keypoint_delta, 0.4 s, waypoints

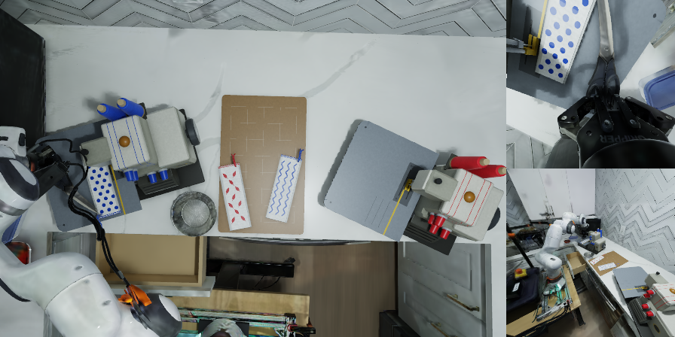R -562 1042 37, 0 100 0, -75 0 -66, 22. Camera 1147, 0 100 3, 100 0 0

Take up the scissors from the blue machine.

R503500495484499485517499514
